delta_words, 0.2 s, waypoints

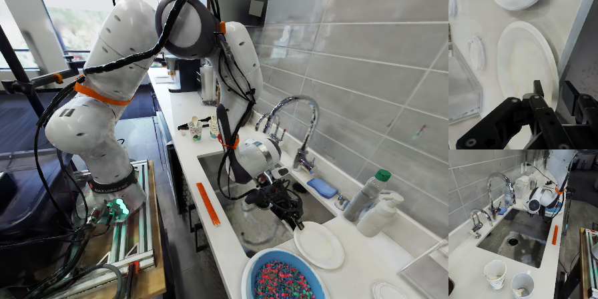R 284 545 344, 53 57 -63, -38 82 42, 29. Camera 746, 3 57 82, 100 -5 0

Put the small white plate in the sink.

R right 6 down 5 near 1 tipaway 1 ccw 1 tipright 1 open 1
